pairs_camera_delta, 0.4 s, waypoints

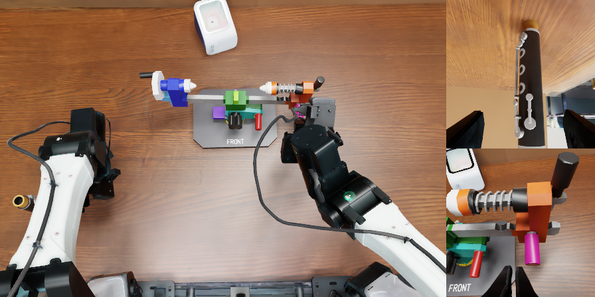R 155 -52 771, -6 -60 79, 100 1 8, 4. L -347 94 770, -68 35 65, 20 93 -30, 60. Camera 896, 0 -31 -95

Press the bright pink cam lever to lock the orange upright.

R: position x=+13 y=+18 z=+29 rotation rx=+2.9 ry=+6.8 rz=-0.7 grip=-1 | L: position x=-5 y=+9 z=+0 rotation rx=-1.1 ry=-1.6 rz=+0.5 grip=+1
